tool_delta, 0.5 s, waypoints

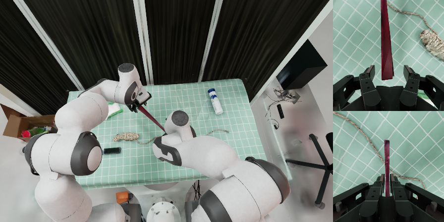R 13 1063 359, -12 98 14, -71 1 -70, 11. L -151 1051 512, 8 99 -10, -73 -1 -69, 57. Camera 1179, 0 91 42, 100 0 0

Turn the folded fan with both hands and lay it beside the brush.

R494503497500498500489 L496493520502497498500
